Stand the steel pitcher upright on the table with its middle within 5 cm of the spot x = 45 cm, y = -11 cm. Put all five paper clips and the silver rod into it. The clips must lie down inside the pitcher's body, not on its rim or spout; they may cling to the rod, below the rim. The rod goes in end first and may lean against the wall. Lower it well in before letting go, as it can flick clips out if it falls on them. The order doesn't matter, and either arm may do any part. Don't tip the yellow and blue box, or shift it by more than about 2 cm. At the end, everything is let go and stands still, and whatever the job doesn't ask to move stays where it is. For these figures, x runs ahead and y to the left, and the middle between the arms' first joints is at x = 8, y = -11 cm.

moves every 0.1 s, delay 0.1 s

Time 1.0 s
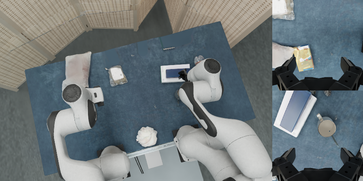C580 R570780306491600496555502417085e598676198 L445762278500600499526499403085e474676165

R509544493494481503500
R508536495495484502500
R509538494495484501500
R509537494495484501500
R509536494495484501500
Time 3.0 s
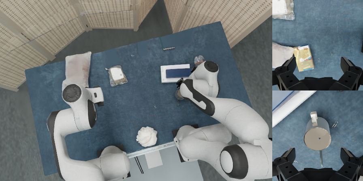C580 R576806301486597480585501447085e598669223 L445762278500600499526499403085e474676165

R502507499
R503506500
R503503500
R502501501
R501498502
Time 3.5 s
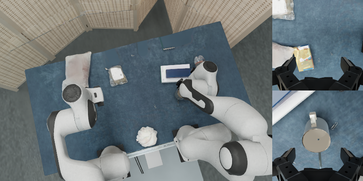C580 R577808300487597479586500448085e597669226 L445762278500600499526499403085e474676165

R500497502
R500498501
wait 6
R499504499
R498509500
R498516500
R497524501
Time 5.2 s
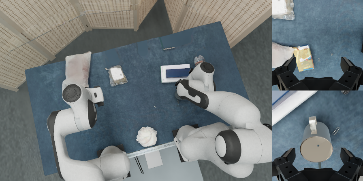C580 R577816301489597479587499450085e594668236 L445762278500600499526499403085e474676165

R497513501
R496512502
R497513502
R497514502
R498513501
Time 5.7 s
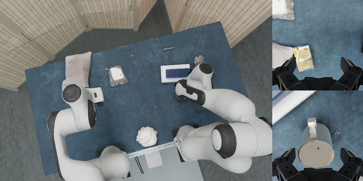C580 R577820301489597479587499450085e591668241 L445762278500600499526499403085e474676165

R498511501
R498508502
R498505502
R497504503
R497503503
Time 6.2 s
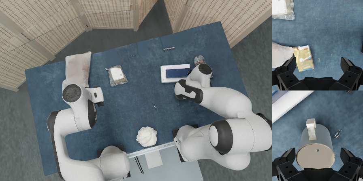C580 R577822300489597478587499450085e590668244 L445762278500600499526499403085e474676165

R497503503
R498503502
R499503501
R500502501
hold
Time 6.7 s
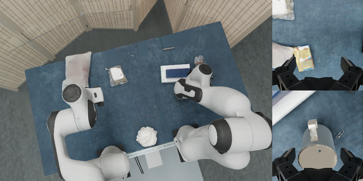C580 R576822301487597479586500449085e589668244 L445762278500600499526499403085e474676165

hold
hold
hold
hold
R499499499500500500460 L485500503
R499499499500500500460 L471500506
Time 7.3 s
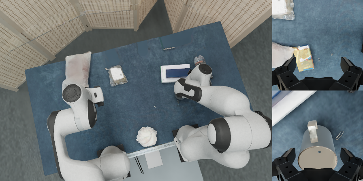C580 R576823301488597479586500448085e589668245 L444762278500600499526499403085e474676165

R499495499500500500460 L457501508
R499490499500500500460 L447502510
R500500500500500500460 L500500500500500500500
R500500500500500500460 L500500500
R500500500500500500460 L508500499
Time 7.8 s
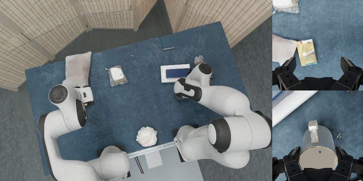C580 R576823301488597479586500448065e589668245 L435761279501600502528501404085e473675167

L506500498
L504500498
L504500498
R500493500 L490500500
R500486500 L475501503
R500486500 L475501504
R494479500500498500490 L463502507
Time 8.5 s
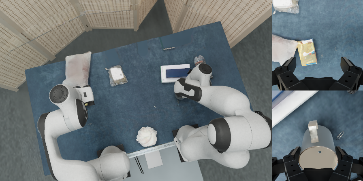C580 R576822302488597479586500449065e589668245 L434760279501600502528502404085e473674168

R488474500500497500490 L455504510
R483469500501496500490 L447506512
R485472499 L455506511498501501500
R478475499501495499490 L454507512497502501500
R471479499501492499490 L452507513497502502500
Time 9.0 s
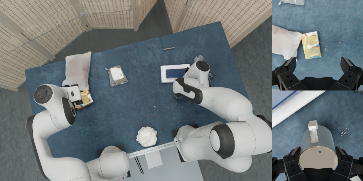C580 R571817303488597478589501454065e590668241 L421760281502600504529503404085e470672173

R463482500501490498490 L447506513497502502500
R469486500500492498490 L455506511497502502500
R466487500500492498490 L453506511497502502500
R465489501500492499490 L451506511497502502500
R460490502499491499490 L446506512497502502500
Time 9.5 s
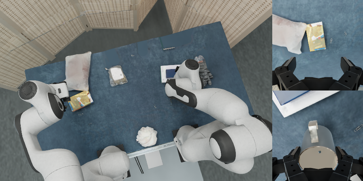C580 R559813303491597478594501466065e589668239 L407761284502600504529503404085e466669183

R468492502499493499490 L454506510497502502500
R467495503499492498490 L453507510497502502500
R466498504499492498490 L451507511497502502500
R461500504498490498490 L447507512497502502500
R469500504498492498490 L455507510497502501500
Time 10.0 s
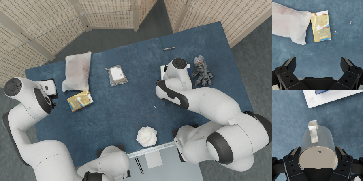C580 R547811303493597478597502477065e586668241 L394761287501600504529503404085e461668191

R468502505498491498490 L454507511497502501500
R466503506498490499490 L453508513
R462503506498488499490 L449507514
R469502505499491499490 L458507512
R466502505499490499490 L471507510
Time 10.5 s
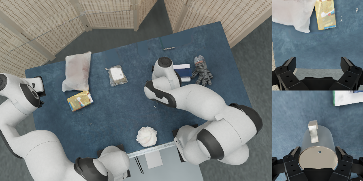C580 R531812304497597476600501492065e577669246 L376761289499600502528502404085e455668202

R463502506499489499490 L484507508
R459501506498488499490 L493505506
R454502507498487499490 L497504504
R452502508498486499490 L498503503
R453503508499487499490 L498504503
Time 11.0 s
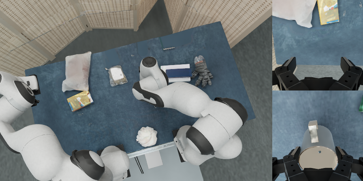C580 R516813305502597476600500508065e568671251 L371762291498600501528501404085e453669208

R468502508499491500490 L497504502
R473504508499492500490 L497504501
R479505507499493499490 L498503501
R480505507499493499490
R482503506499495499490
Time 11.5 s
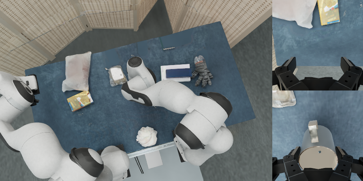C580 R503816306505597477598500520065e559675256 L370763292500600501527501404085e452669209

R489505506499497499490 L501498500
R495505506 L502498499
R500505505 L502498499
R501505505 L502499499
R500503505 L502499499
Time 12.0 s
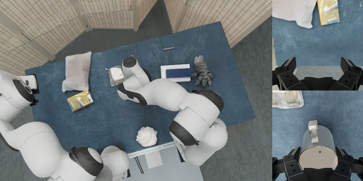C580 R500820306507597476597499524065e554678259 L370763292500600501527500404085e452669210

R499502506 L502499499
R499502506
R498502506
R499500506
R499500506
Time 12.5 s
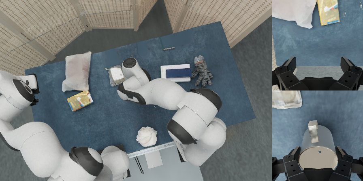C580 R500823306507597476597499524065e553679260 L370763292500600501527500404085e452669210

R499500506
R499500506
R499500506
R499500505
R500500505
R501500503
R501500502
R501500502
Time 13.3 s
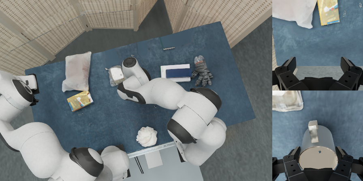C580 R499823307506597476597499524065e553679260 L371763292500600501527501404085e452669209

hold
hold
hold
hold
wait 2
R501500499500499500520
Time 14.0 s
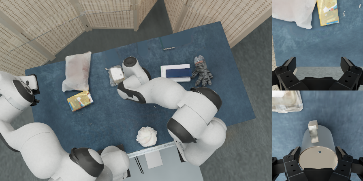C580 R499823307506597476597500524065e553679260 L371763292501600501527501404085e452669209

R501500499500499500520
R501500499500499500520
R501499499500500500515
hold
R500498500
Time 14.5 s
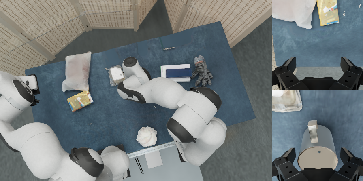C580 R500823307506597476597500524085e553679260 L371763292501600501527501404085e452669209

R500498500
R500498500
R500498500
R500498500
R500498500
R500498500
R500489500
R500479499
R501465499
R502454498
R511449505501496499500
R519448512503492499500
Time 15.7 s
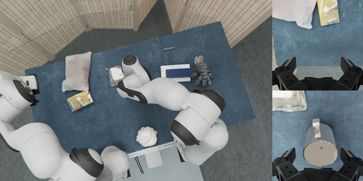C580 R498818308505597476597501524085e555678259 L371763292500600501527501404085e452669209

R530464522505487499500
R537481529505483500500
R537495526505484500500
R539504526504483499500
R539507527505481500500
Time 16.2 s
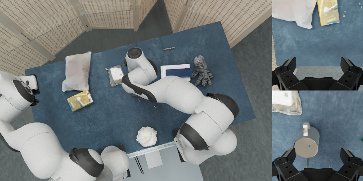C580 R506805317506598482592502540085e564673255 L371763292500600501527501404085e452669209

R533506523505483500500
R534506526506482501500
R535506528506481501500
R532505525505483501500
R534505526505482501500
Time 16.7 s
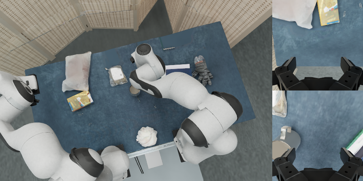C580 R517807328506599489581502559085e566673256 L371763292500600501527501404085e452669209

R535506528505481502500
R531506525505483501500
R533507527505482501500
R534509529505481502500
R530509525504483501500
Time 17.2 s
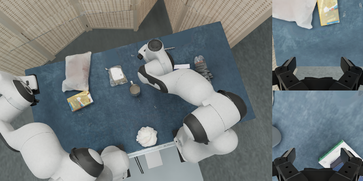C580 R528807339502600496566502575085e569673258 L371763292500600501527501404085e452669209

R532511527503483502500
R532511529503482502500
R527511526502484503500
R527511529502484504500
R527511532502482505500
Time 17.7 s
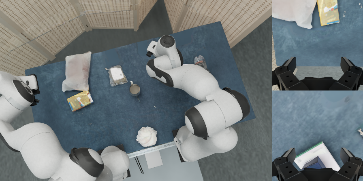C580 R540809349499600501548500588085e571674262 L371763292500600501527501404085e452669209

R522510530502484504500
R524512532501484504500
R524514534501483505500
R520514531501485504500
R522516533500484505500
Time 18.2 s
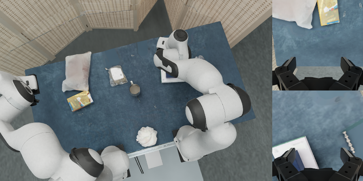C580 R550810360492600503527499596085e573676268 L371763292500600501527501404085e452669209

R523519534500483505500
R519518531500484505500
R522520532499484505500
R521519531498484505500
R519518530498484505500
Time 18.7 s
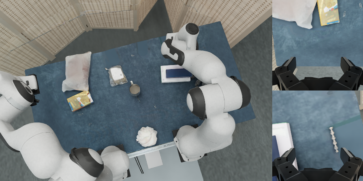C580 R561815370486599503506498600085e576681276 L371763292500600501527501404085e452669209

R511514523498489504500
R508513520498491504500
R505511517498492504500
R504510515498492504500
R505509514498493503500
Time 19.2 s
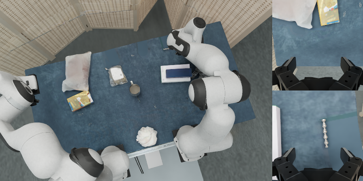C580 R567818377483599500493499600085e579686284 L371763292500600501527501404085e452669209

R505509512498494503500e514512515
R503508511498495503500e515511513
R504508509498495502500
R507508509498494501500
R508508508498494500500
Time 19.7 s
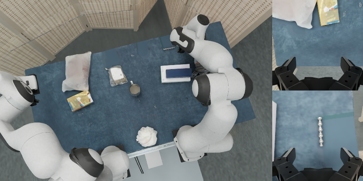C580 R569820382478598498487499599085e584689287 L371763292500600501527501404085e452669209

R505507507498495499500
R503507504498496499500e510508508
R501506502498497498500e509506506
R501505501498498499500
R502505501
